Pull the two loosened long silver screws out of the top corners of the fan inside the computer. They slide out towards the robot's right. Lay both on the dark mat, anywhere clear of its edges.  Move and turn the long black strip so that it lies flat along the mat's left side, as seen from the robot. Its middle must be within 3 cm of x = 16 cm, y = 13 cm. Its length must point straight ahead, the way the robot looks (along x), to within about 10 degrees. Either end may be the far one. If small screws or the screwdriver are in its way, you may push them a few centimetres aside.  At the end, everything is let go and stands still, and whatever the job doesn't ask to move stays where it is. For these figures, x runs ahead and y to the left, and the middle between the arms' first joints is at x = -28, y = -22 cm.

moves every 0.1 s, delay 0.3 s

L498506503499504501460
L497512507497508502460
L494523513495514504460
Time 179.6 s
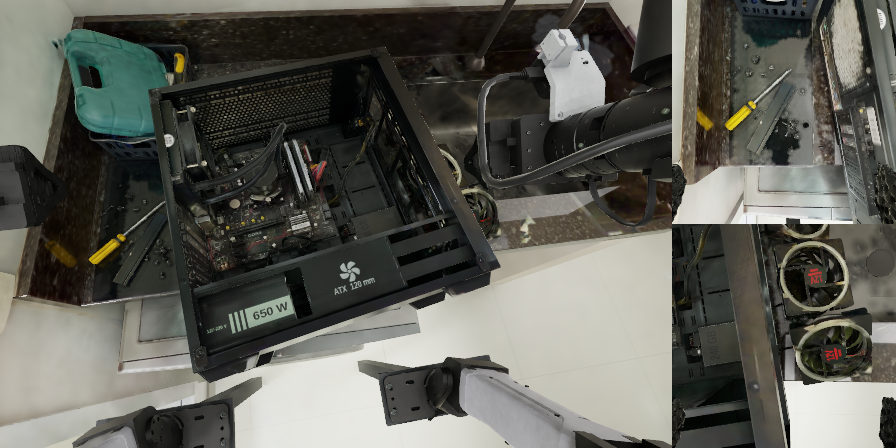C567 R558586303491589544599503516094 L423583285494587548599499514094

L492530518493519506466
L491535521493523507475
L491534523493526507492
L490533523494527507500
L490533523494528507500
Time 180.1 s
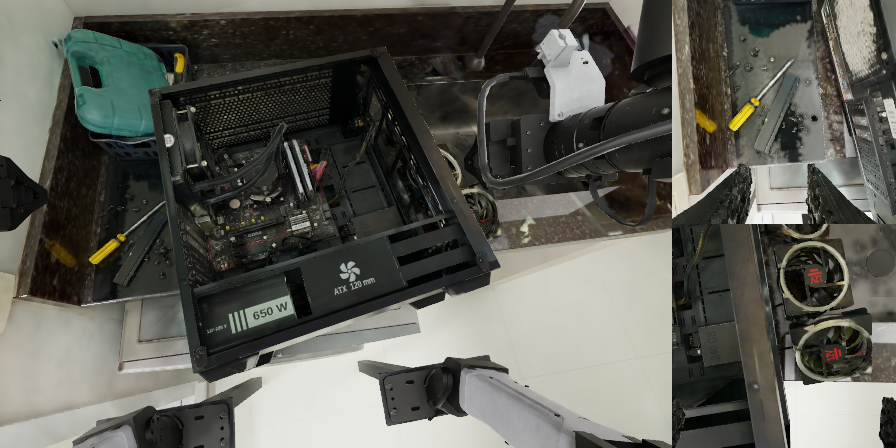C567 R558586303491589544599503516094 L421591287496591542600503503026

L491534522494528507500
L492534521494529507500
L491534520493528507500
L490534519492528507500
L489534518492528507500
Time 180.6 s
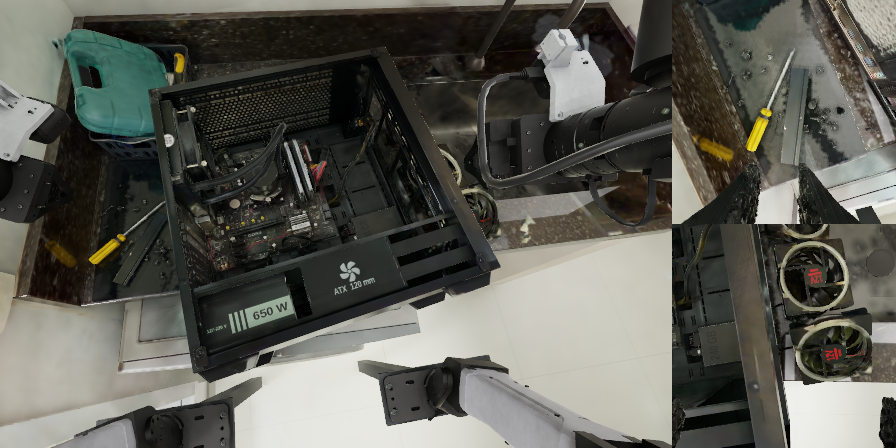C567 R558586303491589544599503516094 L417605295500595531596509472021

L488531518492528508500
L487526518493528509500
L486523518494528509500
L485522518494528509500
L486523517493528509500
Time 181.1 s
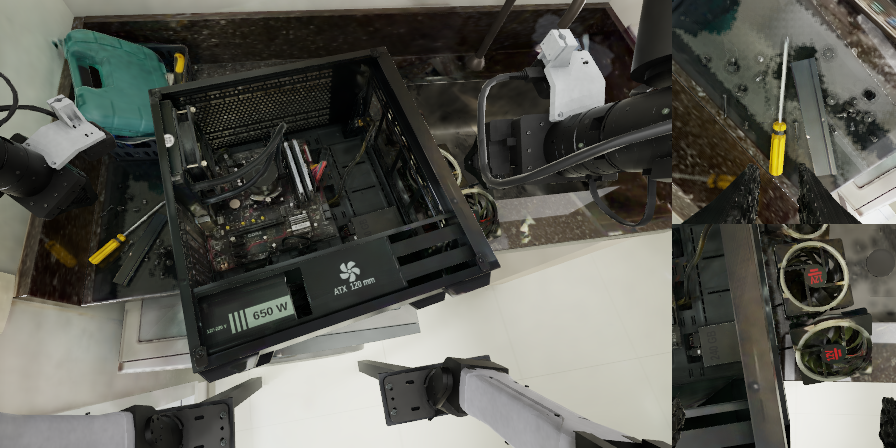C567 R558586303491589544599503516094 L414620301503598518581509442021

L486524517492528509500
L487525516491528508500
L488526516491529508500
L489524515491527508500
L493517510493521506500
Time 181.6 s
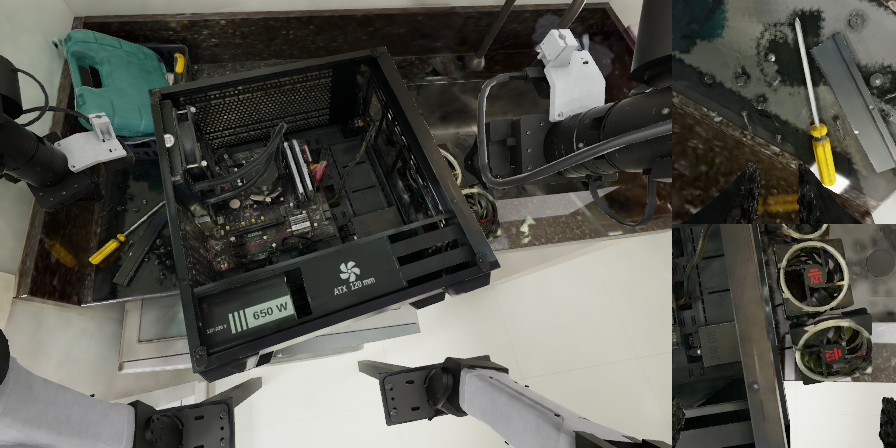C567 R558586303491589544599503516094 L408632308498600509559509420021

L494513509494519505500
L494511507494517505500
L494511508494515504500
L496512506494514504500
L498509503494511503500
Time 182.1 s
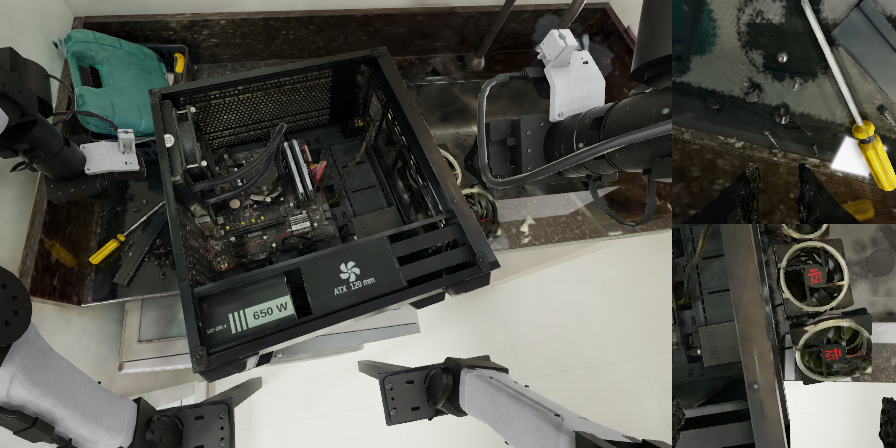C567 R558586303491589544599503516094 L404640313492600503536505407021

L499507502495510502500
L498507503495509502500
L498508503495509502500
L498510503495510502500
L500507502495508502500
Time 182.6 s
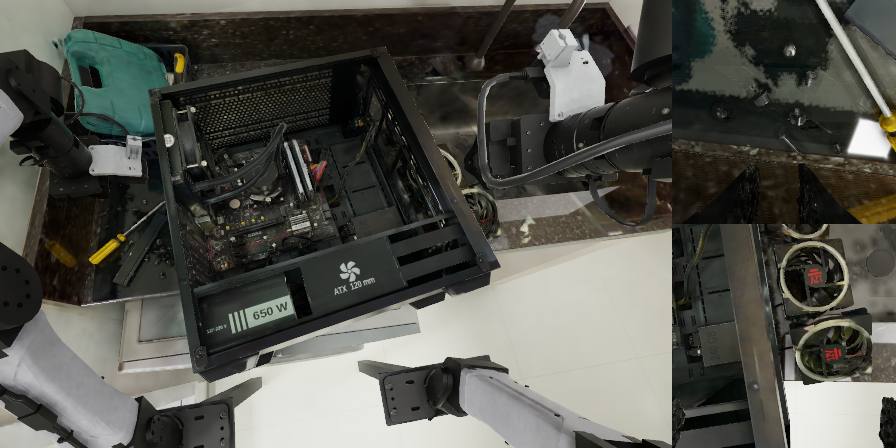C567 R558586303491589544599503516094 L402644315489599500524503403021

L501504501496506501500
L502502501497504501500
L502501499497503500500
L502501499497503500500
L502501499497503500500
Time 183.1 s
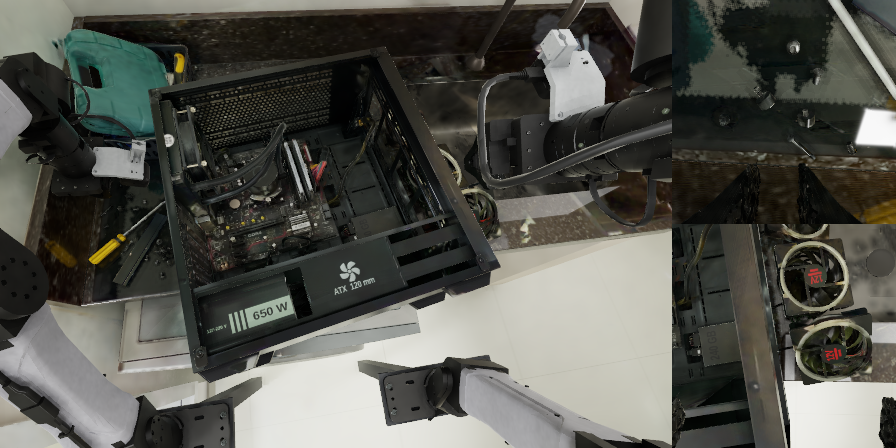C567 R558586303491589544599503516094 L401646316487599499518501402021

L502502498497502500500
L503502495496502499500
L502502494496501499500
L501500495
L501500495
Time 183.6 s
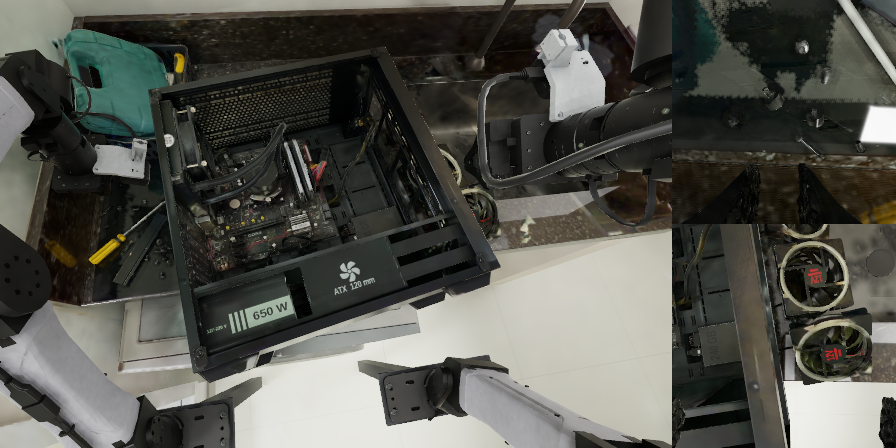C567 R558586303491589544599503516094 L401646317486599499516502401021

L501500497
L501500498
hold
hold
hold
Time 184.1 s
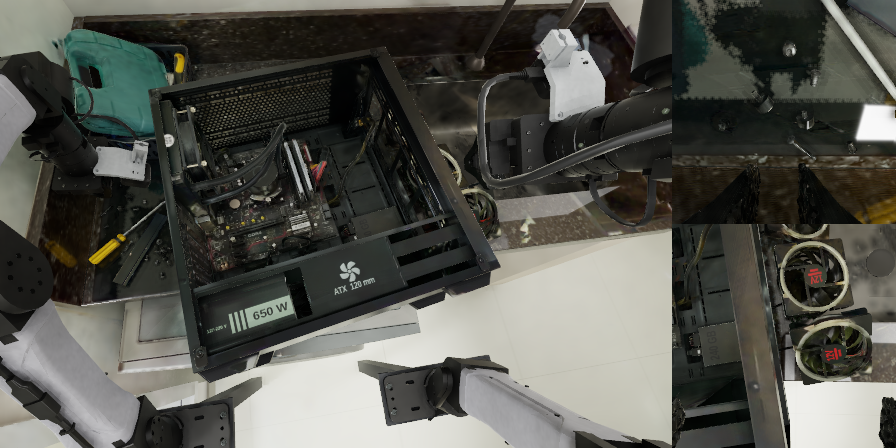C567 R558586303491589544599503516094 L401646316486599497515499401021

hold
L494507498501500499500
L489512497501500497500
L489513496501500497500
L490518497501499497500
L493521498501499497500
L495522500502499497500
L497519501503500497500
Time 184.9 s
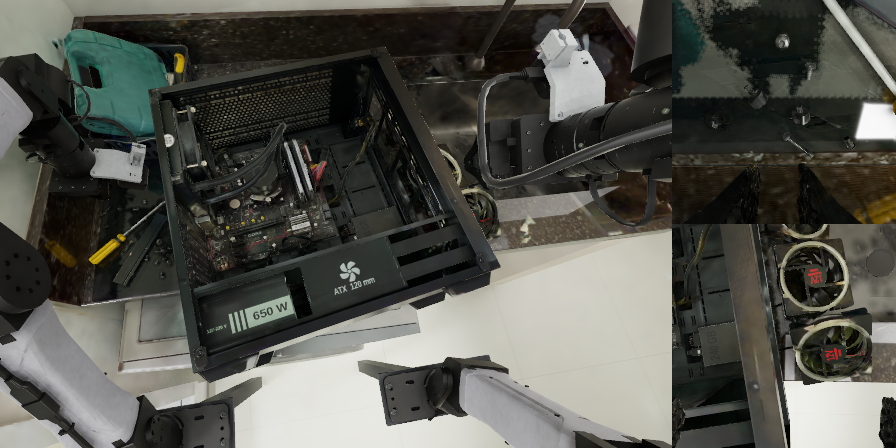C567 R558586303491589544599503516094 L400647315487599496514497401021

L497517502503499497500
L498516503503499498500
L499516504503499498500
L500518502503499497500
L500515502503499497500
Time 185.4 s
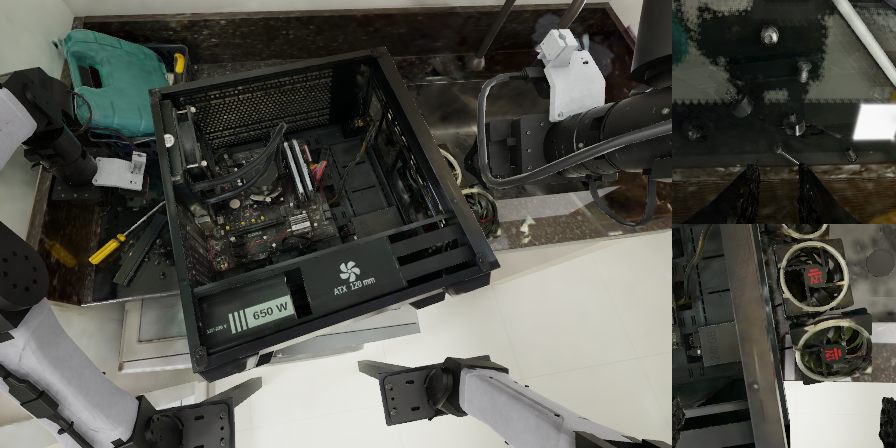C567 R558586303491589544599503516094 L398652314487599495514496401021

L500512502503499497500
L500509503503499497500
L500509502502499497500
L500507501502499498500
L500505501
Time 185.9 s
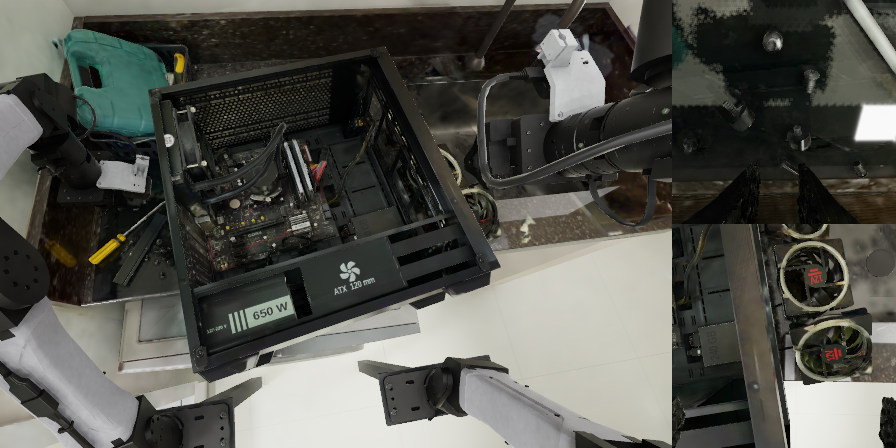C567 R558586303491589544599503516094 L398655314487599495514497401021

hold
hold
hold
hold
hold
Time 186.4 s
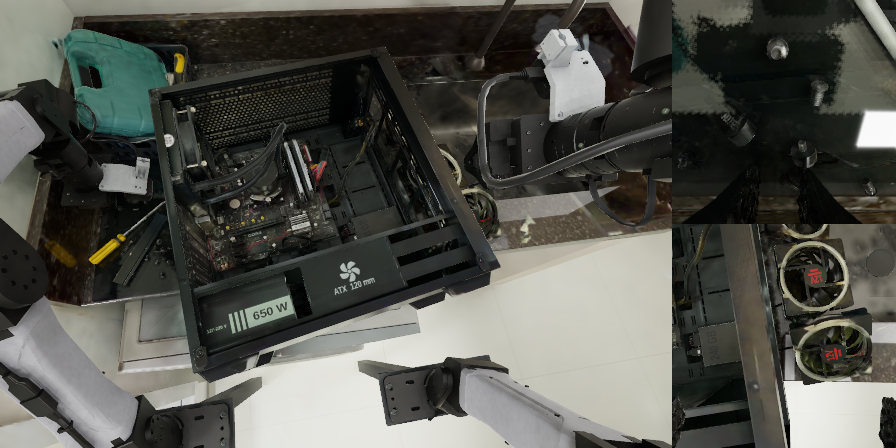C567 R558586303491589544599503516094 L398657315489599497515499401021

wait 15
L503499500500502500500
L506499501500504500500
L509499502500506500500
L510499503500507500500
L512498504500508500500
L514497506500509500500
L515497506500510500500
L514497505500510500500
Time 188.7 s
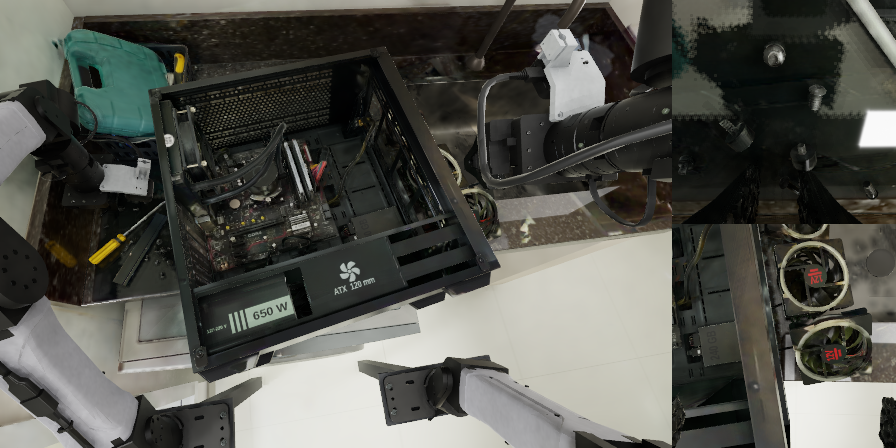C567 R558586303491589544599503516094 L399657315489599497512498401021

L510497504501507500500
L510497504501507500500
L511497504501507500500
L510497504501507500500
L512496505501507500500
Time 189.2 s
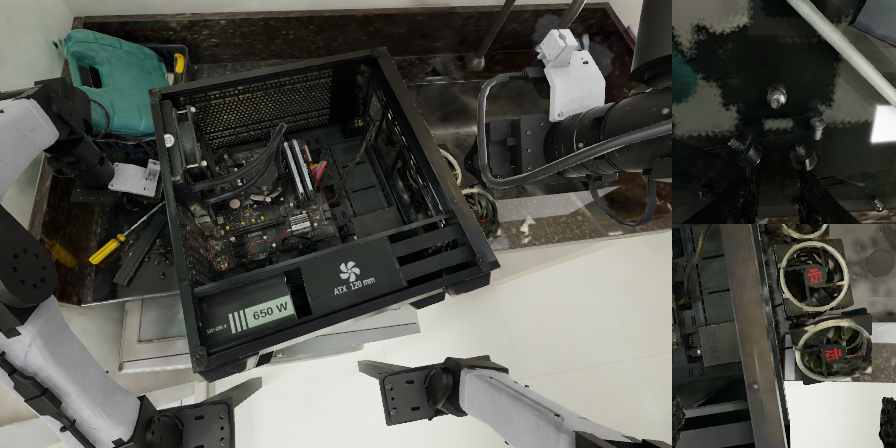C567 R558586304491589544599503516094 L403657316489599497504498400021

L512496505502507500500
L510496505502506500500
L509496504502505500500
L508496504502504500500
L508496504502504500500
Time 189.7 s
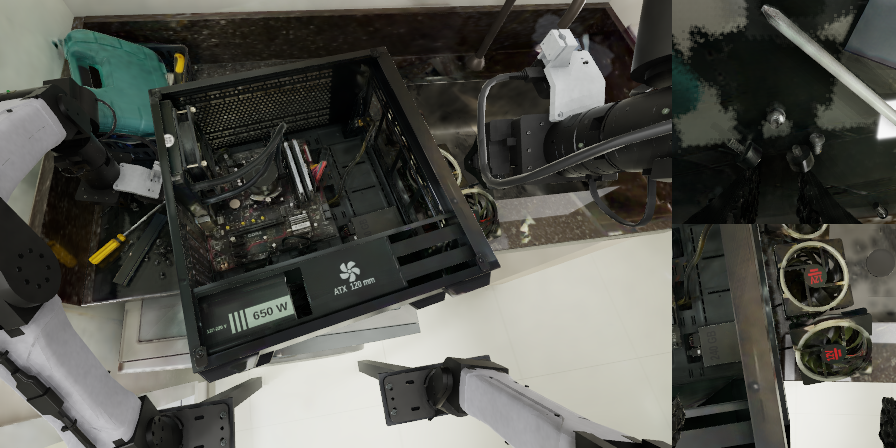C567 R558586304491589544599503516094 L405657316489599497499497400021

L508496504502504500500
L508496504502504500500
L507496504502503500500
L504496503
L501496502
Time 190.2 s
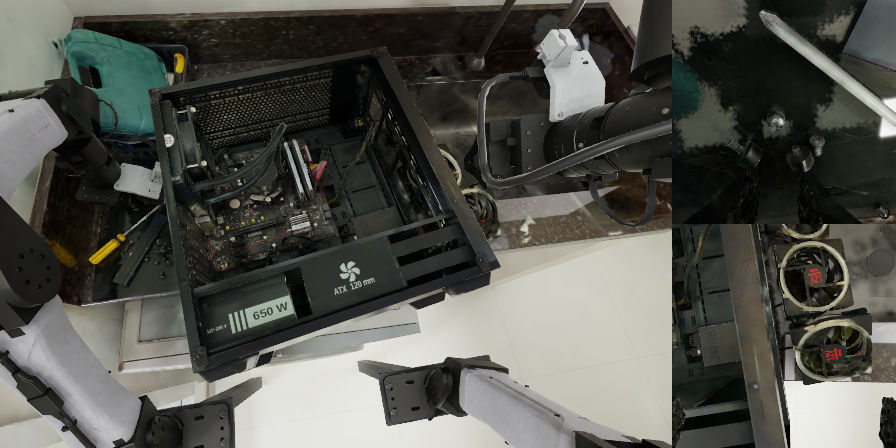C567 R558586304491589544599503516094 L405657317489599497496497400021

L499497502
L499497501
L498497501
L498497501
L498497501
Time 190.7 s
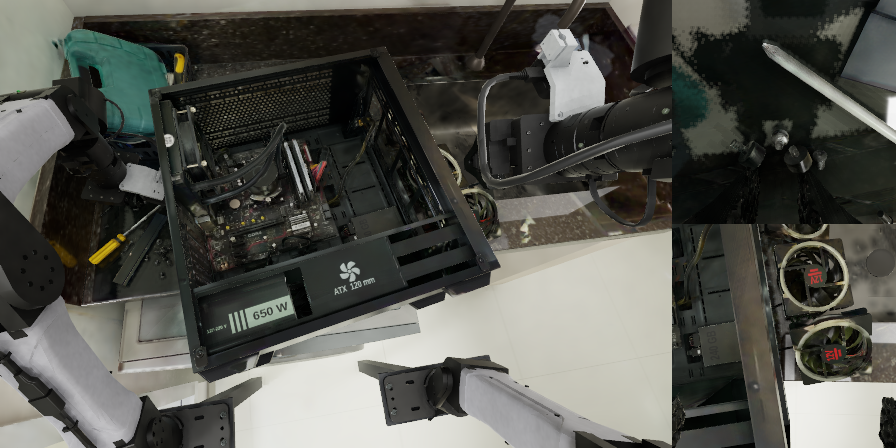C567 R558586304491589544599503516094 L407658317489599498494498400021

L498498501
L498499500
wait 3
L498487500
L497474499
L499469491501492499500
L502467482501485497500
L506477472500478495500
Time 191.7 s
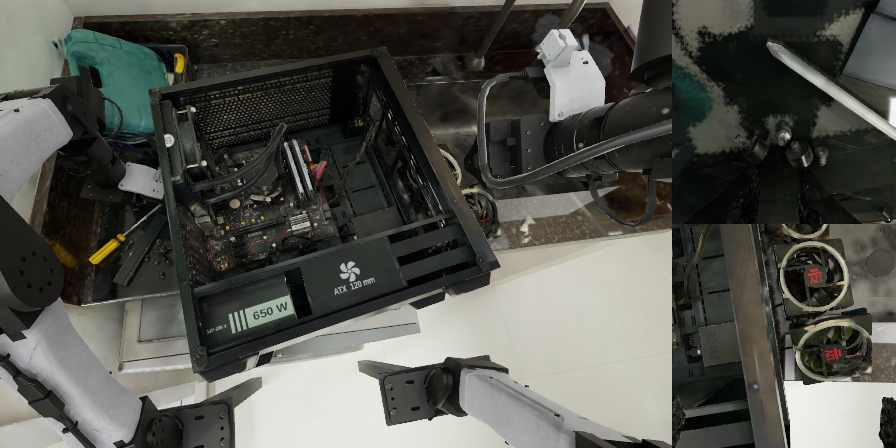C567 R558586304491589544599503516094 L407656318489599499494499400021

L508491465499474493500
L510502462497471492519
L511505465498470491519
L510503470500469492510
L509500474502469493500
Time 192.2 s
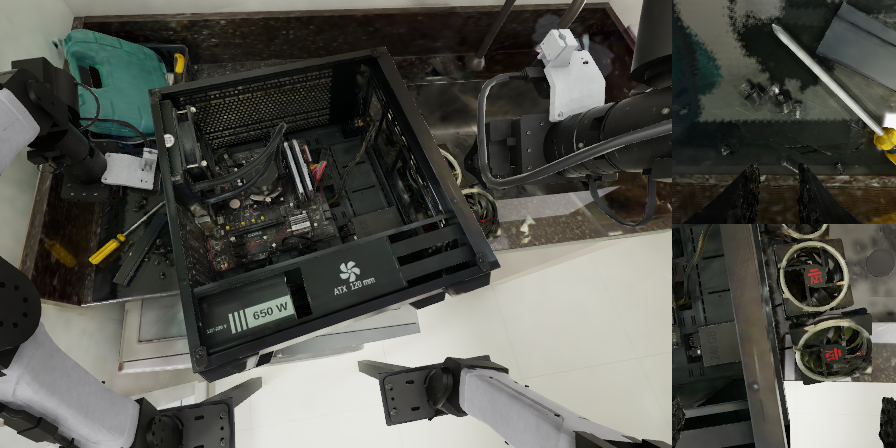C567 R558586304491589544599503516094 L408645313491599504511505401025

L506500478504469494500
L504502480504468494500
L503504480504468494500
L501506481504468494500
L501506482504469494500
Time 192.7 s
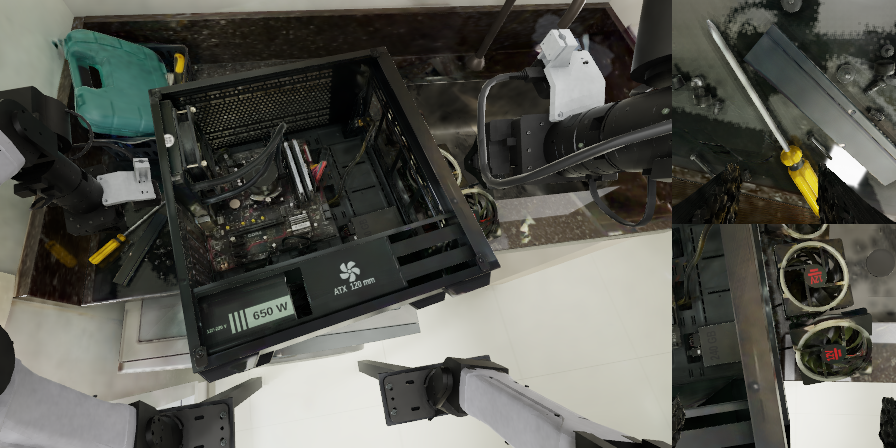C567 R558586304491589544599503516094 L412644300498600502543503410039

L501506484505469494500
L501506484505469494500
L501505485505471494500
L500504491504477495500
L499504494503480495500
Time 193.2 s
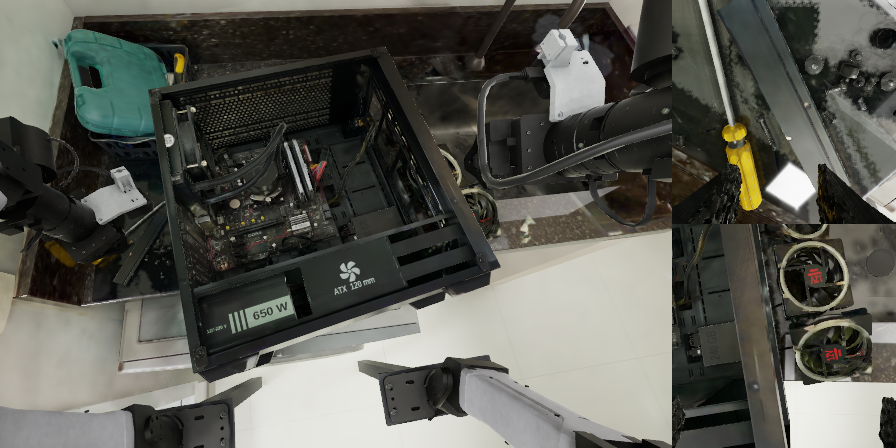C567 R558586304491589544599503516094 L413645291502600507572503430039

L500505495503482495500
L500506493502483496500
L500505493502484496500
L500504497502488497500
L500504497502488497500
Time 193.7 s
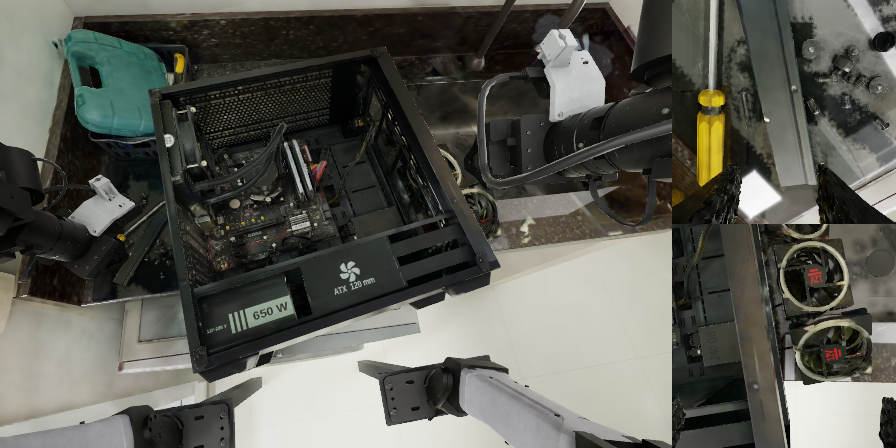C567 R558586304491589544599503516094 L414646285504599511587502450039

L500504496502488497500
L500504495502488497500
L499504497501490497500
L499504500501493498500
L499504502501495498500
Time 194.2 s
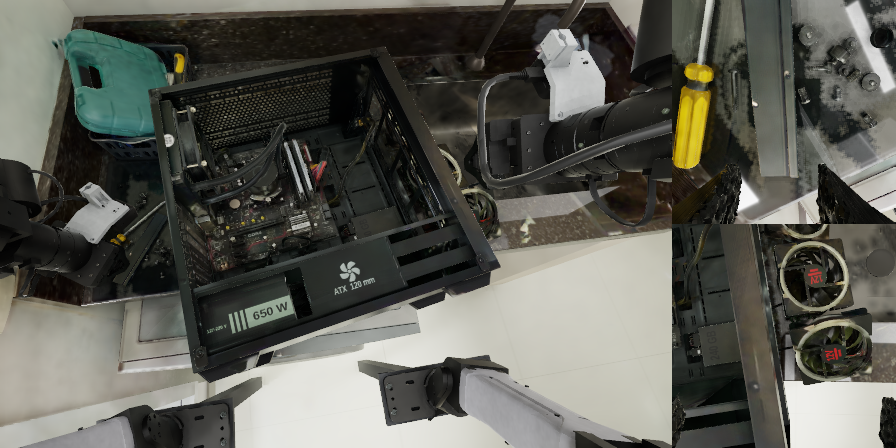C567 R558586304491589544599503516094 L414646282505599513592501461039

L499504501500496498500
L499504501500497498500
L499504501500497498500
L499504501
L500504501
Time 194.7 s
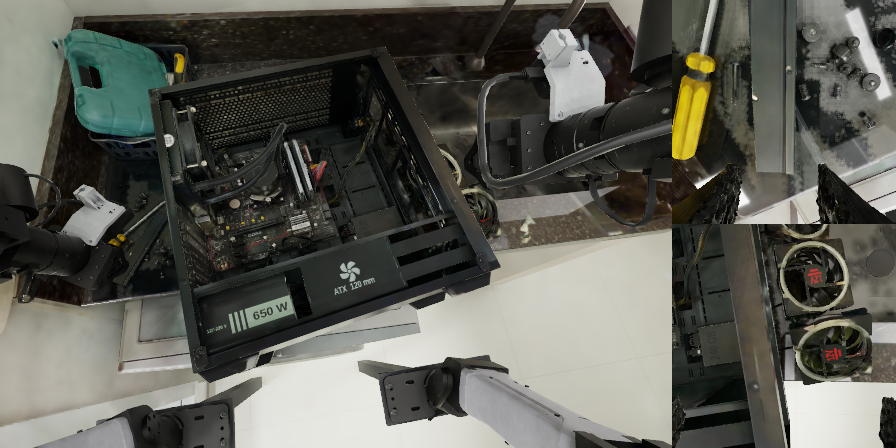C567 R558586304491589544599503516094 L414646282505599514594500466039

L500504500
L501504499
L500504499
L501504499
L500503499
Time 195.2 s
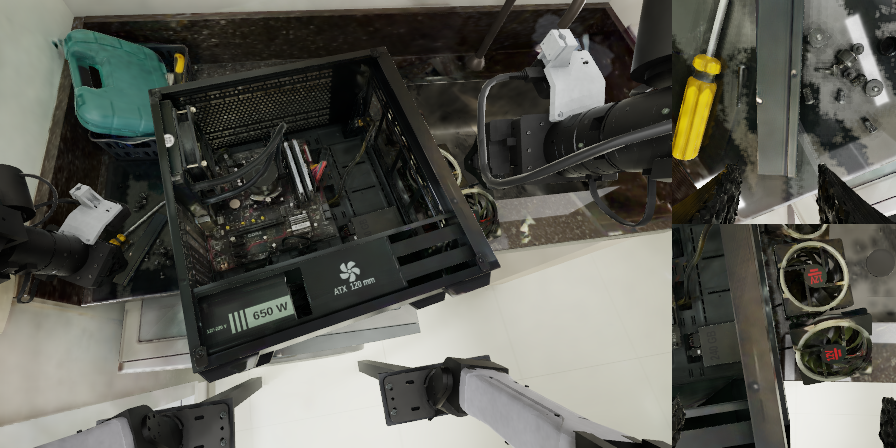C567 R558586304491589544599503516094 L414646282505599516595500468039

hold
hold
hold
L499508501
L499514502500501501500
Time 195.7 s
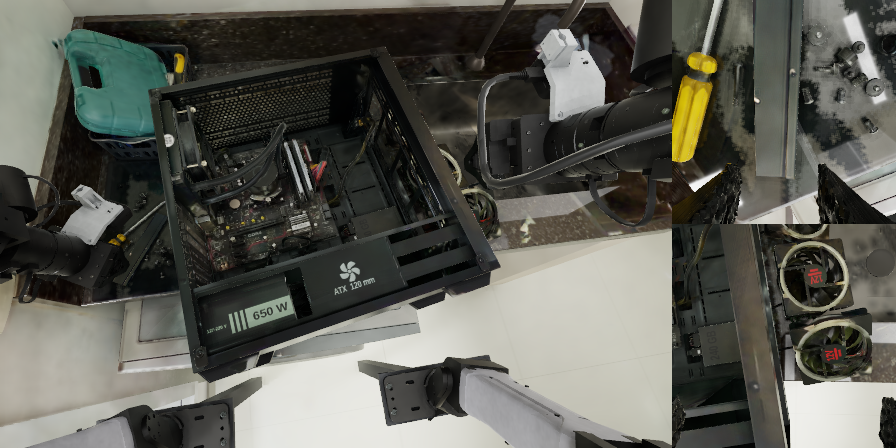C567 R558586304491589544599503516094 L414647282506599514595499468039

L498518503
L498514504
L497510505
L497508505
L498508503
L498509502
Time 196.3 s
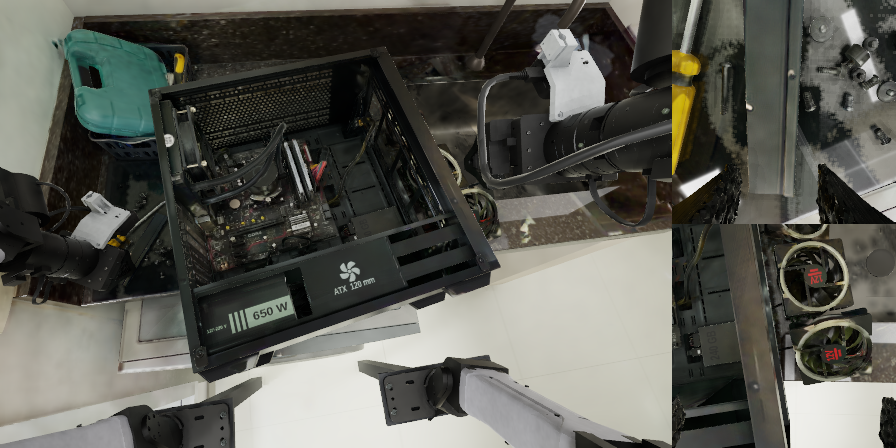C567 R558586304491589544599503516094 L414652282507599513595498468039

L499509502
L498509502
L498506502
L498502502
L498500502
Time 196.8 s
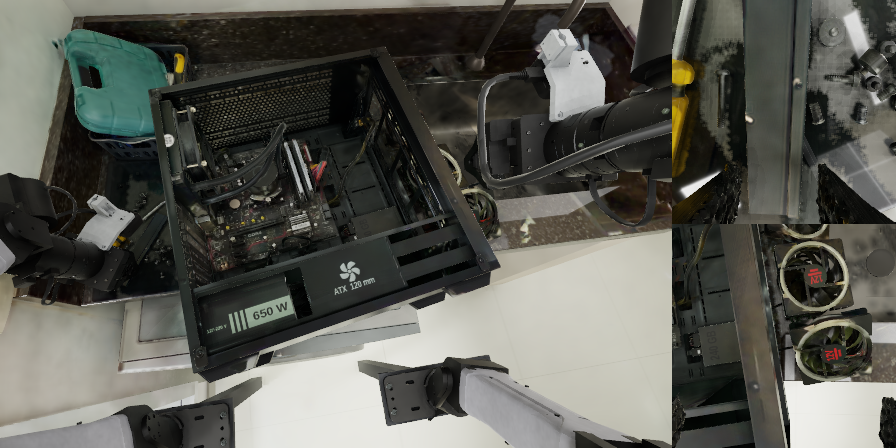C567 R558586304491589544599503516094 L414656282507599514595498468039

hold
hold
hold
L499501500
L499502500
